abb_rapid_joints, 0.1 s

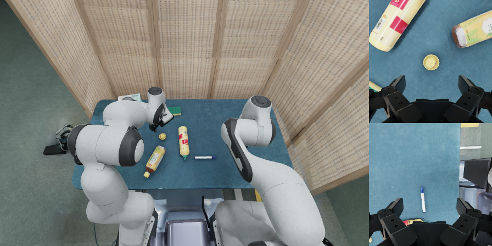R joints 0 -41 1 -153 0 113 45, 335 -245 320, 2 0 -100, -100 -1 -2, 85. L joints 6 8 -14 -134 4 142 77, 508 175 146, 0 1 -100, -74 68 0, 85. Camera -121 3 1163, 55 2 -84, 6 -100 1
T_ROB_R: MoveAbsJ [-0.2,-41.0,0.6,-153.2,0.4,113.5,44.5], vmax, fine, tool0;
T_ROB_R: g_MoveTo 84.9;
T_ROB_L: MoveAbsJ [6.1,7.6,-14.2,-134.4,3.6,141.8,76.5], vmax, fine, tool0;
T_ROB_L: g_MoveTo 84.9;

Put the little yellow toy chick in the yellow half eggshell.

T_ROB_L: MoveAbsJ [6.3,8.1,-14.3,-134.0,3.4,141.9,77.0], vmax, fine, tool0;
